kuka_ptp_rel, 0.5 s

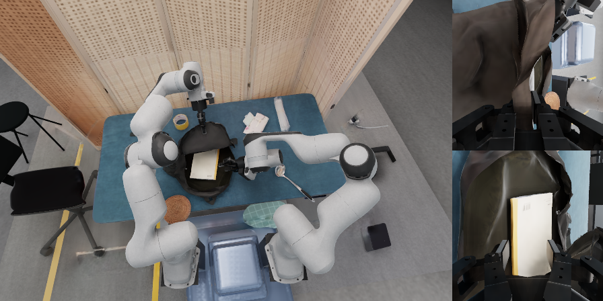R joints 121 -61 -102 -147 70 185 75, 408 22 81, 14 81 -57, 12 56 82, 45. L joints 16 50 -40 -64 9 67 19, 555 117 228, -68 -11 -73, -73 -3 68, 9. Camera -115 6 1225, 48 0 -88, -4 -100 -2

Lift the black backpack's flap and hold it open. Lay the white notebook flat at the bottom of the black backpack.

R: PTP_REL {A1 0.34, A2 0.37, A3 -0.22, A4 0.01, A5 -0.91, A6 -0.04, A7 0.98}
L: GRIP(0.4)
